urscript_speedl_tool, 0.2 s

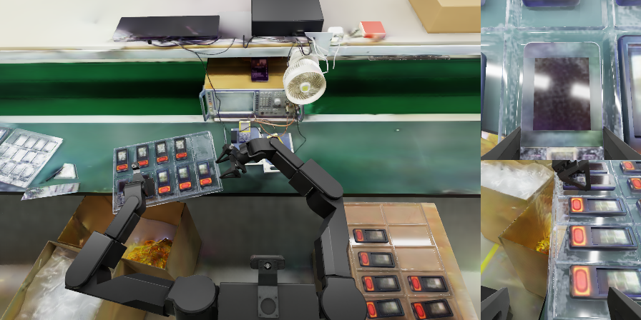R -102 960 613, -85 48 -21, -24 0 97, 70. L -427 1068 598, -13 82 55, 98 1 22, 54. Camera 1860, -2 83 56, 100 3 0

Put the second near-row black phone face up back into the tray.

speedl(in_tool([0.000, 0.000, 0.000, 0.00, 0.00, 0.00]), a=5) # right
rq_move(76) # right
speedl(in_tool([-0.015, -0.002, 0.023, 0.00, 0.01, 0.00]), a=5) # left
rq_move(147) # left
